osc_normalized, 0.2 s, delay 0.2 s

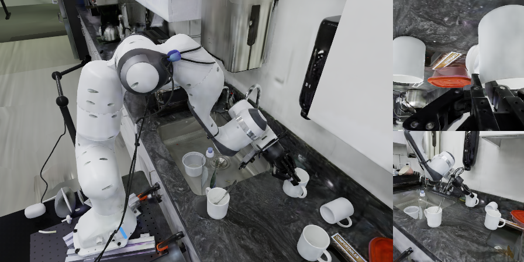R 609 -231 267, 34 -71 -62, 90 44 0, 9. Camera 17 -608 949, 36 71 -61, 89 -45 1

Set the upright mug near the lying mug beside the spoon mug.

[-0.158, -0.014, 0.029, 0.001, -0.002, -0.067, 1.00]
